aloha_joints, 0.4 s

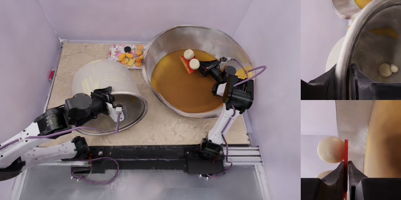R joints -17 118 51 67 -52 89, 474 -292 153, 83 56 -1, 0 -2 -100, 5. L joints -63 39 57 -39 -21 57, 186 136 324, 70 -62 -35, -53 -12 -84, 19. Camera -172 10 965, 45 -4 -89, -1 -100 4
[-1.094, 0.688, 0.986, -0.676, -0.359, 0.987, 0.21, -0.304, 2.064, 0.888, 1.175, -0.905, 1.550, 0.06]

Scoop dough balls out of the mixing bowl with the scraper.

[-1.094, 0.688, 0.986, -0.676, -0.359, 0.987, 0.00, -0.337, 1.967, 1.124, 0.433, -0.873, 0.769, 0.00]
